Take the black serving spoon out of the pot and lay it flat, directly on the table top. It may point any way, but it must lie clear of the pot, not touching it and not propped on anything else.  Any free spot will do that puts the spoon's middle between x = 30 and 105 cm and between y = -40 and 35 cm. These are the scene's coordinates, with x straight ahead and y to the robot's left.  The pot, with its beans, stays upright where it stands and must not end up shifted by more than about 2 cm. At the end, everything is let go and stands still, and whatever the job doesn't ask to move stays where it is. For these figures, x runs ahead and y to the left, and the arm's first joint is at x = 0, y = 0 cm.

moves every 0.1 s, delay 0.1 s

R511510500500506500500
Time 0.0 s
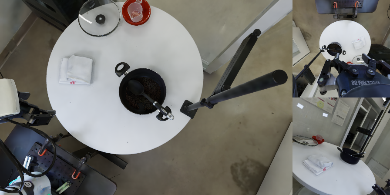C582 R425631263512599511416504555087e353563154

R523520501500512499500
R531526501501516499500
R538532501500519498500
R541534500500520498500
R539531500500519498500
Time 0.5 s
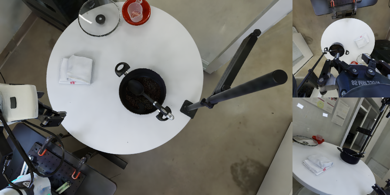C582 R435641263514599510428503570087e356561159

R539531500500520498500
R540531500500520497500
R538530501500520497500
R538531501499520497500
R539532501499520497500
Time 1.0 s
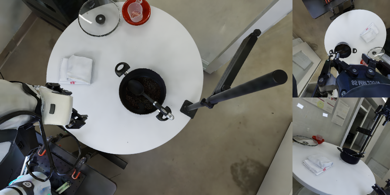C582 R446651263516598507445503584087e361559168

R538529502499519497500
R539529503500520498500
R541528504500520498500
R540526504500519498500
R542528505500519498500
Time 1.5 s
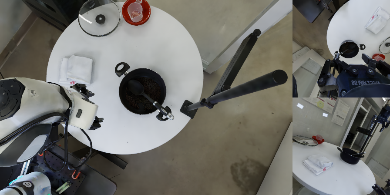C582 R460664263519598503469503595087e371559179

R542529506500520498500
R541528506499519498500
R542529506499520498500
R543530506500520498500
R541528506500519498500
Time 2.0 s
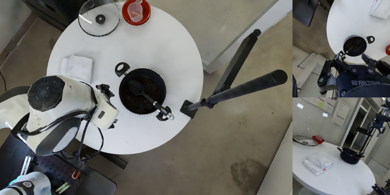C582 R471674263520598498491504600087e382560187

R542529506500519498500
R544530506500520498500
R543529505500519497500
R544530504500520497500
R545531504500520498500
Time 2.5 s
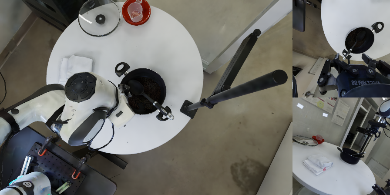C582 R483685264520598494515503599087e394565196

R543529504500519498500
R545530505500519498500
R546531504500520497500
R544530504500519497500
R544531504500519497500
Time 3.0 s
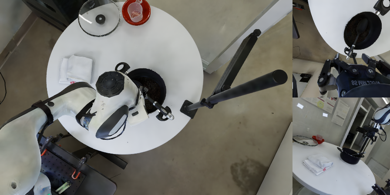C582 R497697264519598489541502591087e407574205

R543531505500519497500
R541529506500518497500
R531521506499514498500
R527518506499512499500
R522514505499511499500
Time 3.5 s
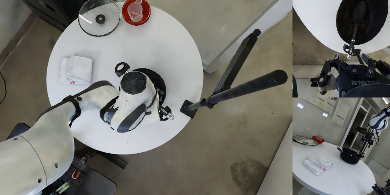C582 R509707265519597487557500582087e415582211

R520511503499510500500
R517510502499510500500
R514508501499509501500
R512507501499508501500
R510506501499507501500
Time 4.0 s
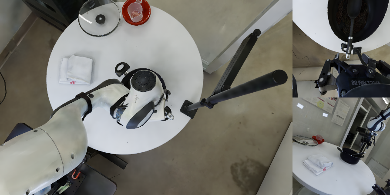C582 R514711265519597485563499577087e419587214

R509506501499506501500
R508506501499506501500
R507505501499506501500
R505503501499505501500
R503501501499504501500
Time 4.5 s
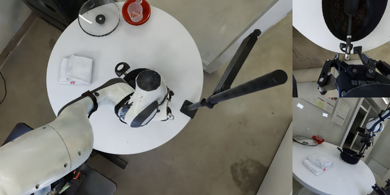C582 R516713266519597485567499574087e421590215

R502500500499503501500
hold
hold
hold
hold
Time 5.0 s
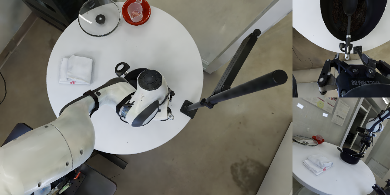C582 R517713266518597484568500573087e421591216

hold
hold
hold
hold
hold
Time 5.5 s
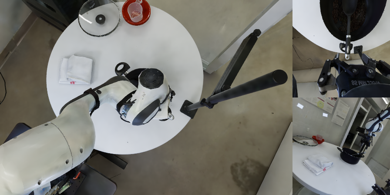C582 R517713266517597483569500573087e421592216

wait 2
R498513502
R498525503
R497533504
R500527505
R504524504
R507520502
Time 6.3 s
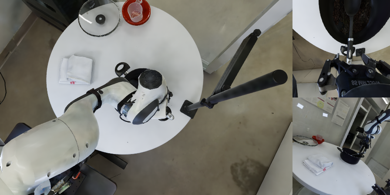C582 R515723266515597482569503572087e423596218

R508517501
R508516501
R507514502
R506512502
R506511502
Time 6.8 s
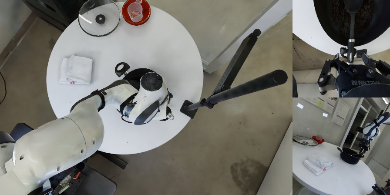C582 R516727265516597481569503572087e425599220

R506511502
R506511502
R505509503
R505506503502500499460
R504503503502500499460
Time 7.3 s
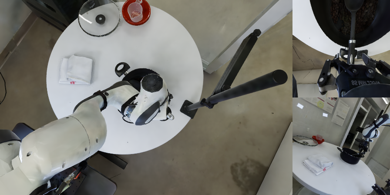C582 R516731265516597481569503572079e426601220

R504501503502500499460
R503501502502500499460
R503501502502500499460
R503501501502500499460
R502502501502500499460
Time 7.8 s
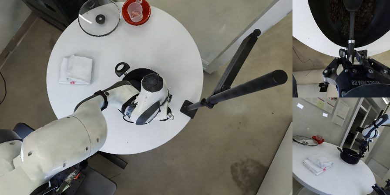C582 R517730265516597482569502572034e426601220

R501501500501500499466
R500501500501500500472
R499501499500500500472
R499501499500500500472
R499501499
R499501499
R499501499
R498501499
R498501499
R498501499
R498501499
R498501499
R498501499
R498501499
R498501499
R498501499
R498501499
R498501499
R498501499
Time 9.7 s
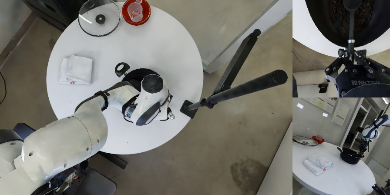C582 R518731266517597483570500572028e427600218

R498501499
R498501499
R503488494502499502490
R508475489504499505490
R513458484509499510490
R516441482514499515490
R514429485517498519490
R511423489518497521490
R503441497513496516490
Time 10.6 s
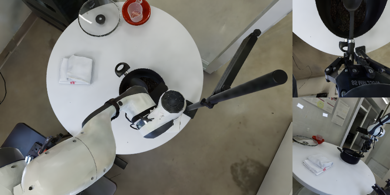C582 R525716258502600499572499570028e430597209

R498462504508496510490
R493482510504495506490
R490492513502496504490
R491493511501496504490
R494492508501497503490
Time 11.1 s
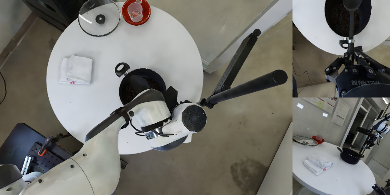C582 R524709258495600506571499571028e431594203

R497492505500497502490
R500493503
R500495501
R501498500
hold
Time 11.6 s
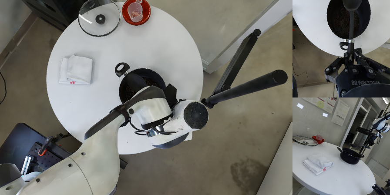C582 R524707259493600506569500572028e431594203

hold
hold
hold
hold
hold
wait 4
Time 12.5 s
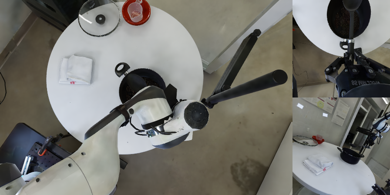C582 R524707259493600506569500572028e431593203

R488503491501496501490
R476505482502492503490
R464506474502489504490
R469501476502492502490
R467501476503492501490
R463503476504490501490
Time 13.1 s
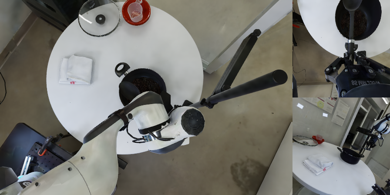C582 R516711252488599505560504580028e429590201

R457508474504489502490
R465505480504492501490
R466509480504492501490
R465512480504491500490
R462517478504490501490
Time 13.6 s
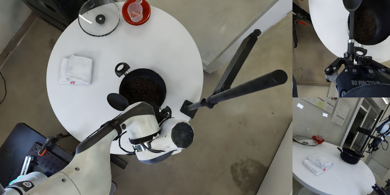C582 R505717244483598506551504586028e427586197

R470512483503492500490
R471514484503492500490
R471517484504492500490
R468522483504491500490
R475516487504493500490
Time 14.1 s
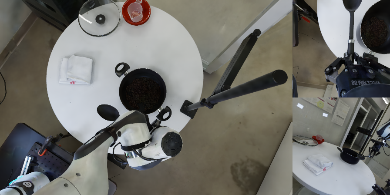C582 R496726237479598505541504591028e427585195

R477520488503493500490
R478525489504493500490
R477532489504492500490
R483527493503494500490
R485531494503494500490
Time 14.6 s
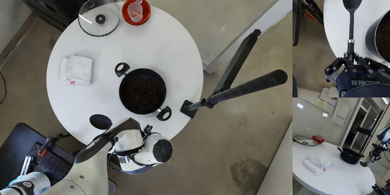C582 R489735231476597505534504594028e429587194

R488534496504493500490
R489538496504492500490
R491531497503494499490
R494529500503495499490
R498525502503496498490
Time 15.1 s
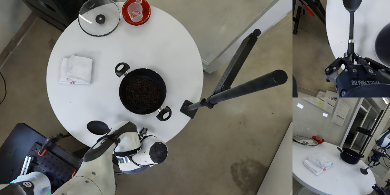C582 R484747229474596505527503596028e434593194

R501521503502497498490
R503519503502497498490
R504516504502498498490
R505514503502498498490
R505512503502498498490
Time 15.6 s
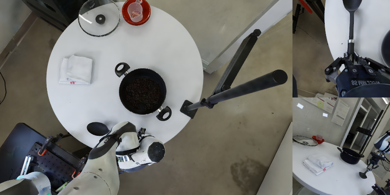C582 R483754229473596505526502597028e437598195

R505511503502498498490
R505511502501498498490
R505511502501497498490
R505508502501498498490
R505505502501498498490
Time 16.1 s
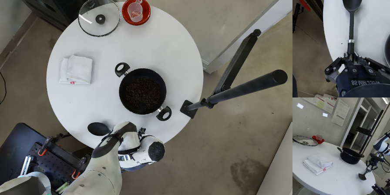C582 R483758229472596505525502597028e438600195

R505503502501498498490
R505501502501498498490
R504501502501498498490
R504501501501498498490
R503501501
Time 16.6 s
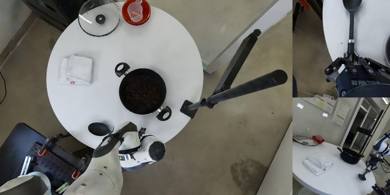C582 R484758229473596505524501597028e439601195

R502501502
R501501502
hold
hold
R499501501500501499540
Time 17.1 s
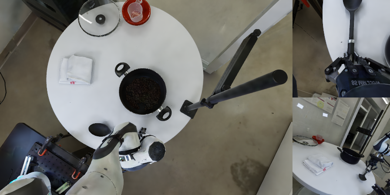C582 R484758229474596506523500597028e439601194

R499501501500501500540
R499501500500501500540
R497500499500501500540
R498499500500501500540
R498498500499501500532
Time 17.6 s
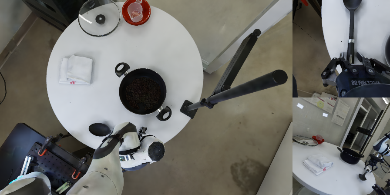C582 R485759229475597506523500597070e439602194

R498498499499501501522
R498498499499500501513
R498498499
R498498499
R498498499
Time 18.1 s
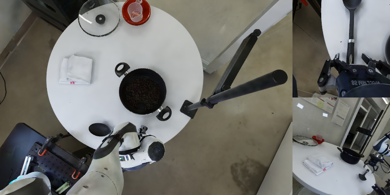C582 R485759229475597506523500597087e439602194

R498498499
R498498499
R498498500
R499498500
R500498500
R504474498
R508450497
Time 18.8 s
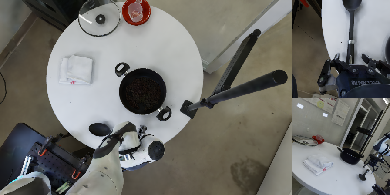C582 R484759230474596506523500597087e438599194

R510429496
R510416495
R503436495
R498462495
R494487497
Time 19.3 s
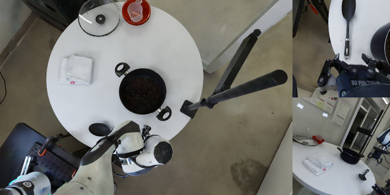C582 R489734229475597503521502598087e431588192

R493502498502502501500
R495507500503502501500
R499506501503502500500
R502504501503501499500
R504503502
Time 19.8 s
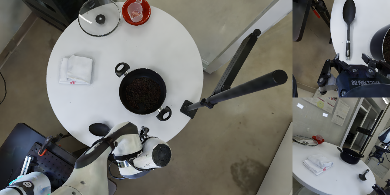C582 R487734228474596505524502597087e429586191

R503503503
R502502504
R501502503
R501501502
hold
